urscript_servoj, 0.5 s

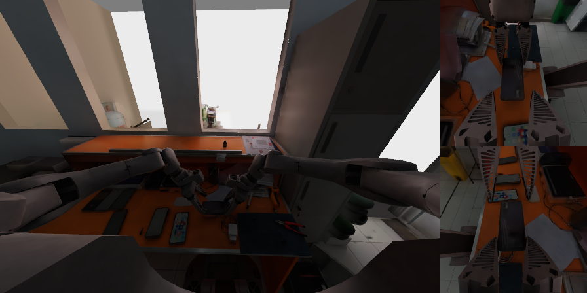R joints -23 -44 -86 -96 28 -36 45, 237 -10 111, 0 47 -88, 100 0 0, 75. L joints 40 56 61 -102 -13 33 -63, 234 115 141, 1 -47 -88, -100 -3 0, 98. Base. Camera -232 24 735, 89 1 -46, 1 -100 0
servoj([-0.3955, -0.7624, -1.4945, -1.6693, 0.4828, -0.6276, 0.7901]) # right
rq_move(95) # right
servoj([0.6926, 0.9813, 1.0566, -1.7753, -0.2318, 0.5762, -1.0919]) # left
rq_move(46) # left
set_base([0.000, 0.000, 0.0000])

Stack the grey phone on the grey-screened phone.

servoj([-0.3971, -0.7623, -1.4945, -1.6709, 0.4807, -0.6276, 0.7908]) # right
rq_move(182) # right
servoj([0.6423, 0.9806, 1.1218, -1.7639, -0.2479, 0.5470, -1.0798]) # left
rq_move(43) # left
